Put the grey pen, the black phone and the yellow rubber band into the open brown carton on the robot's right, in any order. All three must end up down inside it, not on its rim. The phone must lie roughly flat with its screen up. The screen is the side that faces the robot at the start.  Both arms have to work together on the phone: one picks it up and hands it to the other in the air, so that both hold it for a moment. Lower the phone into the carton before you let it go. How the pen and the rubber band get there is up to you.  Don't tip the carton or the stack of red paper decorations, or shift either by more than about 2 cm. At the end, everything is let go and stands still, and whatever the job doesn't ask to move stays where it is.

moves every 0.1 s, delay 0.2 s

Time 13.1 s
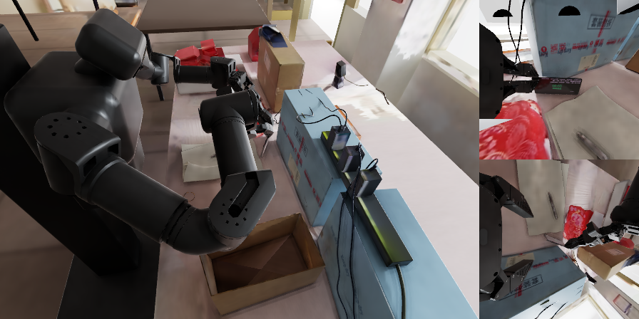C547 R515655420531578555593463501108e497603307 L539684476566567466435573519008e417633505

L499502499
L499502499
L498502500499500498493
L496502500498500495494
L494502501498500493494
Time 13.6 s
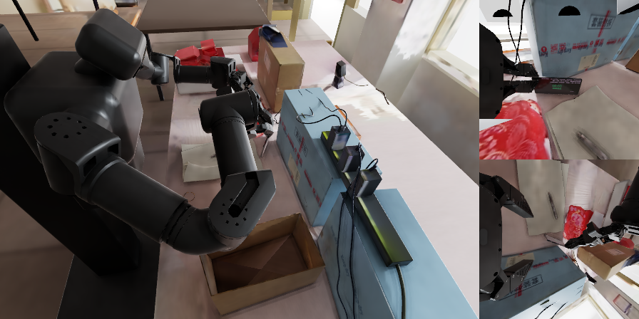C547 R515655420531578555593463501108e497603307 L539684476567566466436575518008e415633505

L493502502497500491494
L492502502496500490494
L492503502496500490494
L492503502497500490494
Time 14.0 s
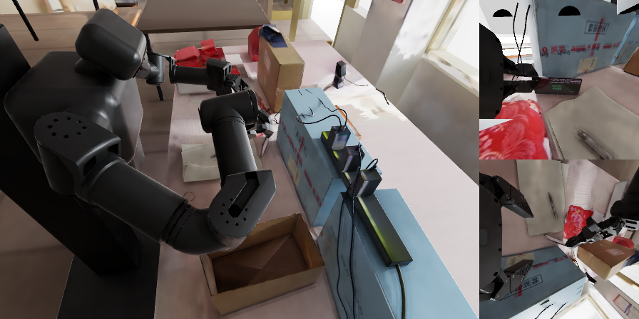C547 R515655420531578555593463501108e497603307 L537684476575556463446583515007e410633506

L492504503497500490494
L492504503496500490494
L493504503496500491495
L495504502498500496495
